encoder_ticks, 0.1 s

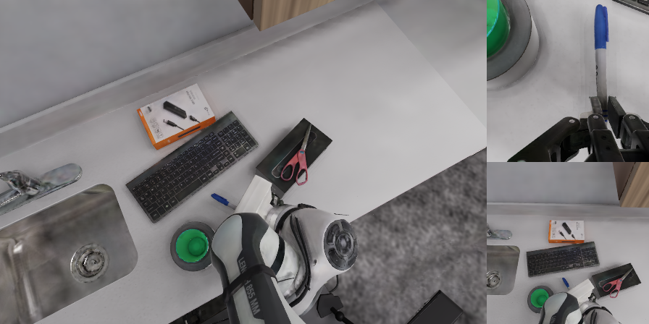R joints 8 -15 -42 -159 36 157 80, 381 -194 51, 38 21 -90, 54 -84 3, 9. Camera 302 -132 776, 28 -15 -95, -48 -88 0
2137,1882,1570,239,2459,3837,2960,9

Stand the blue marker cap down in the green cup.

1994,1790,1746,224,2165,3783,3141,0
